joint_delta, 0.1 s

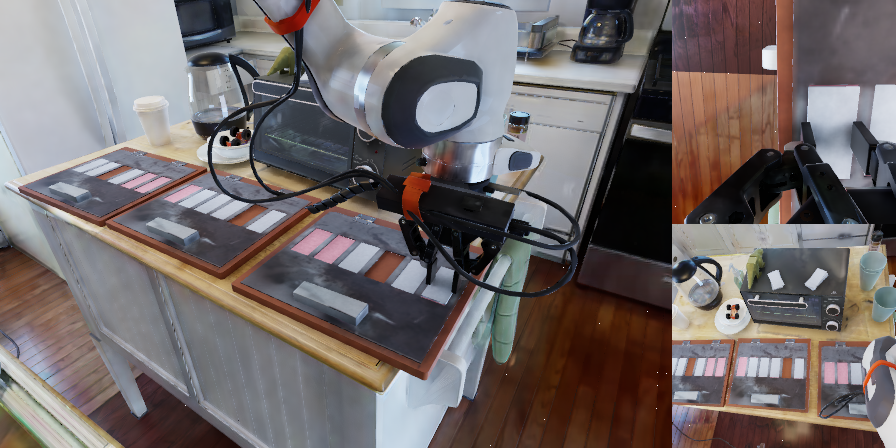R joints -64 39 22 -106 -22 140 -28, 467 -435 28, -1 0 -100, 1 100 0, 34. Camera 1 -567 410, 71 47 -52, 54 -84 -3

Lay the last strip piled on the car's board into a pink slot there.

R498495502495501500499471
